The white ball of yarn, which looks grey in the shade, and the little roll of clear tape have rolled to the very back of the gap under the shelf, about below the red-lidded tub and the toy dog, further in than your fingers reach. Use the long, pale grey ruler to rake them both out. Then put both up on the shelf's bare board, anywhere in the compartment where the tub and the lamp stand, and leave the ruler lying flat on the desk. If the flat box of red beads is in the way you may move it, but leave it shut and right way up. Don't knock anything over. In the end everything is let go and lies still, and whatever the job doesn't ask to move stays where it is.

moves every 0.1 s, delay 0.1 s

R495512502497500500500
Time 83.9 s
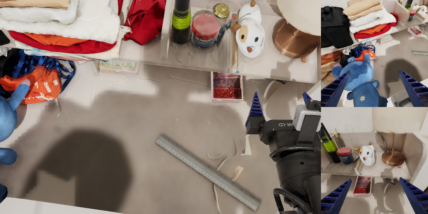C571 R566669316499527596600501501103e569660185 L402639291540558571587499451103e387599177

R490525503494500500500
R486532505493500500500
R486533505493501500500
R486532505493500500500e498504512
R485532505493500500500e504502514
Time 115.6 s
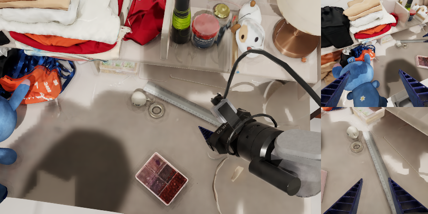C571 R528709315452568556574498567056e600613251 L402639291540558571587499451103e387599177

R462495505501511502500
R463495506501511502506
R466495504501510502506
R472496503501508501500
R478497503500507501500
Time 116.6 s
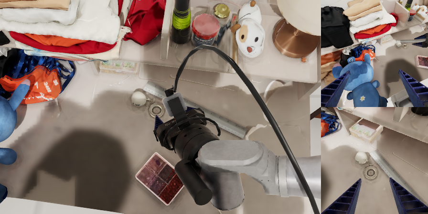C571 R505707318465565568589500546061e584625259 L402639291540558571587499451103e387599177

R492498502500503500500
R492498502
R492497503501502501500
R493498502501503500500
R496499501
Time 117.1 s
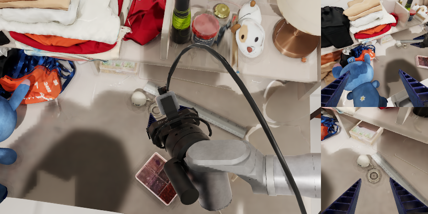C571 R502706319469564570591499541061e579627260 L402639291540558571587499451103e387599177

hold
hold
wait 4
R497512505
R495523509
R495526509
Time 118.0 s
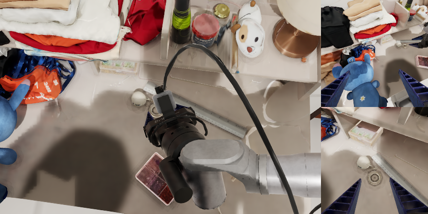C571 R500709321469564570591500541061e577629260 L402639291540558571587499451103e387599177

R496525508
R497521506
R498518503
R499516503
R498516502
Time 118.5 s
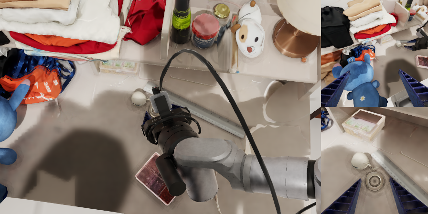C571 R499720324469564570592500540061e571635258 L402639291540558571587499451103e387599177

R499510501500499500467e497509494
R499503499500499500467e501505496
R499499500500500501481
R499499500500500500490
R499500500500500500490
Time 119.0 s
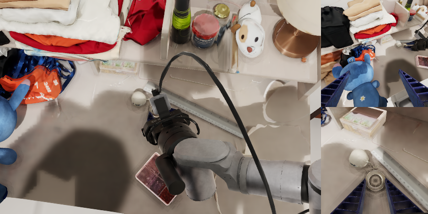C571 R499723325469564570592500540040e571637257 L402639291540558571587499451103e387599177

R499500500500499500490
R499486500
R500473501
R508462505501504500490
R516458506501508500490
R524457508501511500490
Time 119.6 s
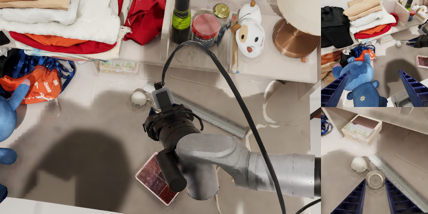C571 R503710326474565572594499535040e575631259 L402639291540558571587499451103e387599177

R527458510500513501490e517487499
R530459511500514501490e516488498
R531459510500514501490
R525465508500512501490
R519471508501509501490
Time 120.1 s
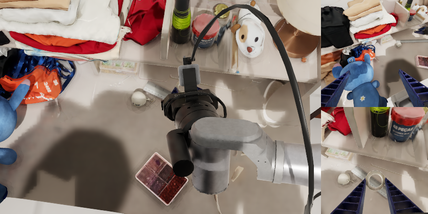C571 R518690330492565576599500511040e582624260 L402639291540558571587499451103e387599177

R510486504500504500490
R503495502
hold
hold
R503500511500501500490
